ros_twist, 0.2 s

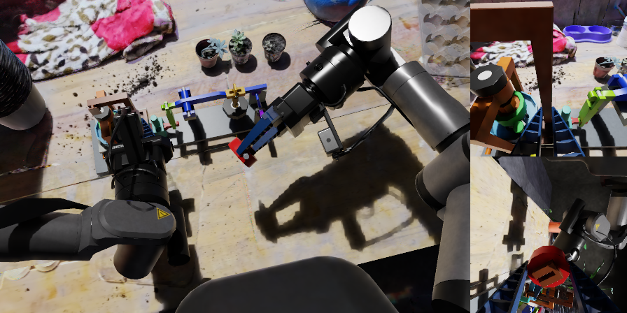R 360 -73 189, -43 85 -31, -14 27 95, 54. L 483 119 110, 91 2 -42, 3 -100 0, 12. Camera 144 -7 841, 30 -6 -95, -21 -98 0

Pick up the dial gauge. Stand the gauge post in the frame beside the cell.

right_twist: {linear: {x: 0.000, y: 0.000, z: 0.000}, angular: {x: 0.00, y: 0.00, z: 0.00}}
right_gripper: {position: 0.013}
left_twist: {linear: {x: 0.015, y: -0.001, z: 0.003}, angular: {x: 0.03, y: -0.04, z: 0.00}}
left_gripper: {position: 0.000}
